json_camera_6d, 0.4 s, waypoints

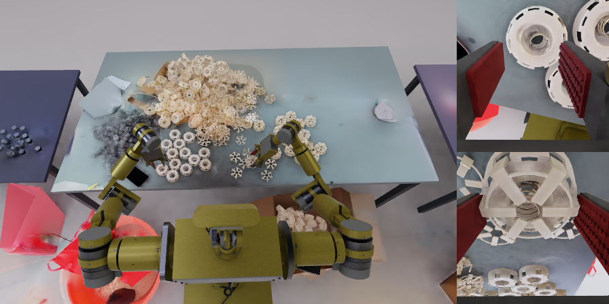R 126 43 1440, -44 43 79, -3 87 -49, 62. L -360 67 1413, -2 45 89, 96 -25 14, 41. Camera 1367, 0 -46 -89
{"right": {"position": [0.126, 0.043, 1.440], "rotation": [0.896, 0.240, 0.373, -0.028, 0.870, -0.493], "gripper": 0.062}, "left": {"position": [-0.360, 0.067, 1.413], "rotation": [-0.292, -0.856, 0.426, 0.956, -0.254, 0.145], "gripper": 0.041}}

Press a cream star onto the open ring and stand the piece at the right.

{"right": {"position": [0.283, 0.064, 1.433], "rotation": [0.904, 0.214, 0.371, -0.019, 0.885, -0.465], "gripper": 0.021}, "left": {"position": [-0.359, 0.069, 1.415], "rotation": [-0.281, -0.859, 0.428, 0.960, -0.248, 0.133], "gripper": 0.042}}
